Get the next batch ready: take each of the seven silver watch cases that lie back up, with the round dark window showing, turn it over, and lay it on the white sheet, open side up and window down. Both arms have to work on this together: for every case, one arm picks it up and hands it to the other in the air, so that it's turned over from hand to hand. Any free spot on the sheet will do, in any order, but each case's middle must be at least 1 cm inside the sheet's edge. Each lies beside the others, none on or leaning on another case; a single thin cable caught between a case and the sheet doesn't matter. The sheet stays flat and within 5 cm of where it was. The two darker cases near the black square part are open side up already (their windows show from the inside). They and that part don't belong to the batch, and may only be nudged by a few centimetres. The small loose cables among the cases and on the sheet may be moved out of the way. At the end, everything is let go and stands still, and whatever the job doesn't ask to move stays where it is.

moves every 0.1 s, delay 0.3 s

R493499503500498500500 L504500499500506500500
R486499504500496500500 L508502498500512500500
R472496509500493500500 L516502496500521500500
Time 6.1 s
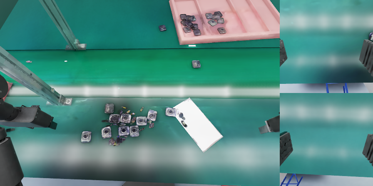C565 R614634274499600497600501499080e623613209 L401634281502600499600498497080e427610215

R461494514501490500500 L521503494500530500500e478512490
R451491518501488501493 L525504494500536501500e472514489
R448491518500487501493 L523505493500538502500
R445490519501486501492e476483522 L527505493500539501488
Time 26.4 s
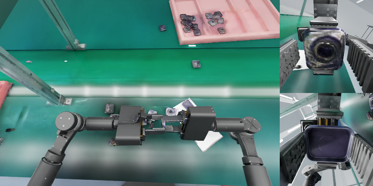C565 R513621278400500502499591460047e583619192 L513620279600499499498458409052e411621199

R529512512516497475490e538500517 L487510507507502524500e469491522
R526511512517496473490 L487511507508502527500
R526511512517494472490 L490509506508503527500
R525511512517492472490 L491510506507503527500
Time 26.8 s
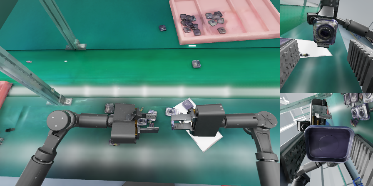C565 R522625281402519502517594470047e590620195 L508624281598517498505461408052e405620202

R525511512516490473490 L492509508506504527500
R525511513514489473490 L492509508506505527500
R524510513513487472490 L493509509506505527500e513476535
R523510513512486472490 L494509508505506527500e520476533
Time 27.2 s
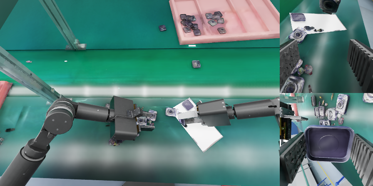C565 R534632286420560501560580498047e605615206 L503630283581559499515477404052e400613216

R523510514511485473490 L496508507504506526500
R523510514509484473490 L496508508504506527500
R522511513507484472490 L496509508504507527500
R520511513506484473490 L497508507503507526500
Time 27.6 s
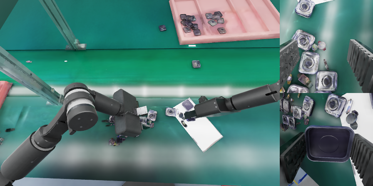C565 R544637291451587501585547525047e612606218 L499636286550587499515490402052e406602230

R522515514504484476490 L496512507502507525500
R523518514502486479490 L497514508501506523500
R516517510500493488490e493492507 L499515506500503512500e530494499
R509516507500498497490e496501499 L501516504500501503500e516507491
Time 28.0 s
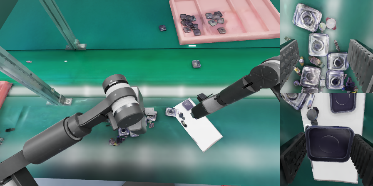C565 R555644296489599501587509548047e612597229 L496642289513599500507499400052e418592239

R503514502 L502516498
R502511499 L500511499
R501505500 L500505500
hold
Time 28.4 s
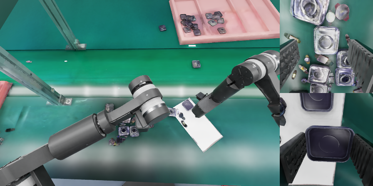C565 R559649299500600501584500554047e611593232 L496647291501600500505500400052e427588240

hold
hold
R500505500 L502506499500501500495
R500509500 L504512498500502500495
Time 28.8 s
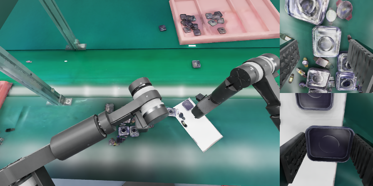C565 R560651299500600501584500554047e611594231 L496649291501600500505500400052e427589240

R501510499 L502515498
R501510499 L501515499
R500509500 L501512499e506508492
R500507500 L500509499e506508492
R500504499 L502506498
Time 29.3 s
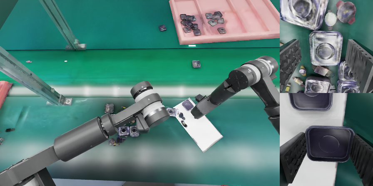C565 R560655299500600501584500554047e611595230 L497654291501600500503500400049e428590239

L500503499
R500501500500500500514 L500501500500500500476
R500500500500500500508 L500501500500500500476
L500500500500500500485
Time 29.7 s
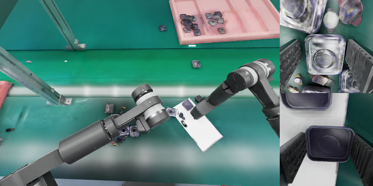C565 R560657299500600501584500554047e610595230 L497657291501600500503500400049e429592237

L500500500500500500485
L500500500500500500485
hold
hold
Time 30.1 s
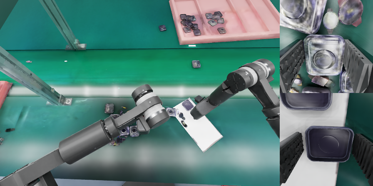C565 R560657299500600501584500554056e610595230 L497657291501600500503500400040e429592237

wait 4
R499492500 L500494500
R498483499 L500488500
R491475495500506509500 L503480499500499494490
R485471491499512518500 L505475498500498489490
R486477490497516524500 L504478497500495482490
R485482489496517527500 L505482496499494477490
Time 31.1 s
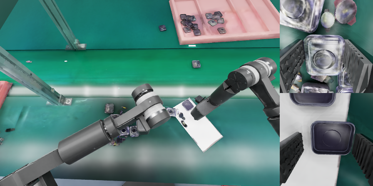C565 R559653298497600500585502552056e611596229 L498654290503600500503500400040e428593236

R486486488494517526500 L504486495498494477490
R485487487492517527500 L505485494498494476490
R483486486489516527500 L506485494497494476490
R482487486488514527500 L506486493496494476490e477521476
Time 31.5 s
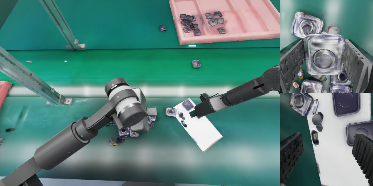C565 R550641293457590501587540529056e614605220 L501643289535594500510496401040e418600231

R481487487487513527504e476521470 L507486493496494476490e481519475
R482488486486512527500e472519470 L505487493496495477490
R479487486484511528505 L507487492495496476490
R479488486483509528500 L508487492494496476490
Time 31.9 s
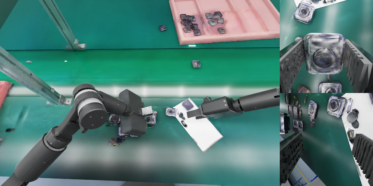C565 R543635289428570501570571506056e611613209 L505636287563578499514488402040e410609222

R479488487483507528500 L509486492494496476490
R479488487482505528500 L509486493494496476490
R476488487484503524500 L509487492493498477490
R472487487485502522500 L510486492493498476490
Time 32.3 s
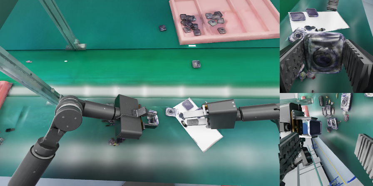C565 R533628283405530502528593476062e597619198 L508628284589546499512474404040e408617210

R476491490492501512500 L508489494494498479490e505506485
R481495493498500503500 L508490494494499482490e503504490
R487497497 L504494496496499488490
R491498499 L503497498497499492490
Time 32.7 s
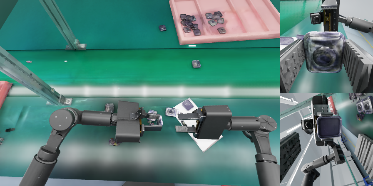C565 R524623279400502502501591459062e587620193 L512622280599516498504464407040e411620202

R496499500e504501499 L502498499499500496490
Re506502499 Le496499502
Le494500502
hold
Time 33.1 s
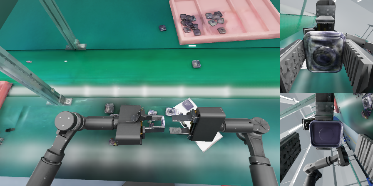C565 R520622278400500502500591458062e583620192 L514620279600500499499459409040e413621199

hold
hold
R494499500
R489498501501500500500
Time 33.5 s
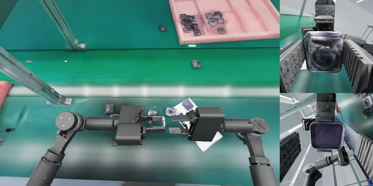C565 R519622278400501502500591458062e584620192 L514620279600499499498458409040e412622199

R487498501
R487499500
R488499499e503501499
R491499500e506501499
R496502499501500500470
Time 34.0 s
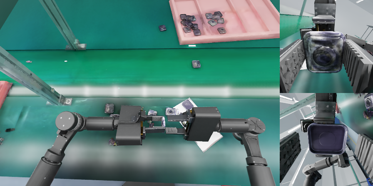C565 R515622278400501502500591458062e583620191 L514620279600499499498458409040e412621199

R499501500501500500470
R500500500500500500485
R500500500500500500486
R500500500500500500486
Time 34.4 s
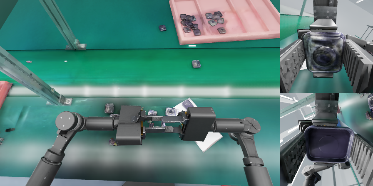C565 R513622278400500502499591459047e584620191 L514620279600499499498458409040e412621199

R500500500500500500486
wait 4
L500500500500500500517
L500500500500500500517
L500500500500500500509
hold
hold
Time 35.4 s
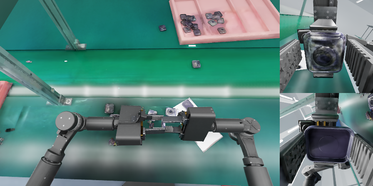C565 R512622278400500502499591459047e584620191 L514620279600499499498458409052e412621199

hold
R508501500 L493502500
R517502500 L486502500
R523507499506499490490 L482507500501500510500
R525511499513499480490 L482511501502500519500
R525512499516497475490 L483511500505501524500
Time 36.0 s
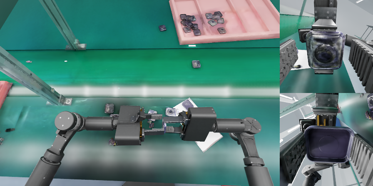C565 R514622278400500502499591459047e585620191 L512620279600499498498458409056e410621199

R523512499517496473490 L485511500505502526500
R521510500517494473490 L486510500505502526500
R521510500516492473490 L487509501505502527500
R521511500516490473490 L488510501504503527500
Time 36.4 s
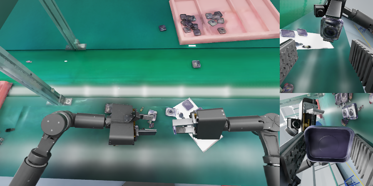C565 R525628277406534502533592479047e597621193 L505626279595532498511463408056e401619204

R521511500515489473490 L489509502504503527500
R521511500513487473490 L489510502504504527500
R520510501512486473490 L490509501504504527500
R520510501511485473490 L490510502504504527500
